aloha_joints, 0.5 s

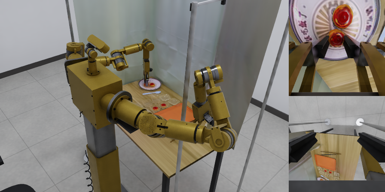R joints 48 15 13 -114 116 129 152, 280 -526 336, 28 2 -96, -96 0 -28, 91. L joints 8 82 -59 -17 -30 96 10, 614 426 26, 1 0 -100, -43 -90 0, 33. Camera -593 -1208 1284, 48 67 -56, 81 -59 0
[0.138, 1.425, -1.032, -0.291, -0.531, 1.679, 0.171, 0.37, 0.834, 0.266, 0.235, -1.985, 2.030, 2.245, 2.651, 1.00]

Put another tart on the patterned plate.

[0.138, 1.425, -1.032, -0.291, -0.531, 1.679, 0.171, 0.51, 0.834, 0.266, 0.235, -1.985, 2.030, 2.245, 2.651, 1.00]
